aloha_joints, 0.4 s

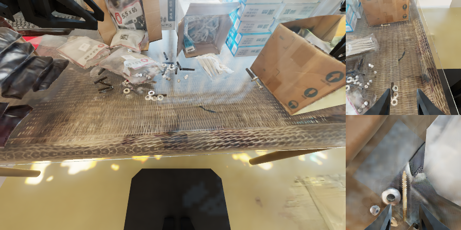R joints -117 71 118 -83 -97 45 78, 525 -428 139, 11 14 -98, 82 -58 1, 31. L joints 91 -65 -78 106 108 -48 -48, 453 157 249, -2 -87 -50, -100 2 0, 29. Torso joints 140. Base. Camera 219 26 332, 50 0 -86, 0 -100 0
[1.595, -1.129, -1.368, 1.846, 1.883, -0.842, -0.844, 0.29, -2.049, 1.237, 2.062, -1.447, -1.696, 0.786, 1.363, 0.31, 0.140, 0.000, 0.000, 0.000]

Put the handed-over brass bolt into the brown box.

[1.595, -1.129, -1.368, 1.845, 1.883, -0.842, -0.845, 0.30, -2.053, 1.237, 2.063, -1.447, -1.740, 0.786, 1.418, 0.36, 0.140, 0.000, 0.000, 0.000]
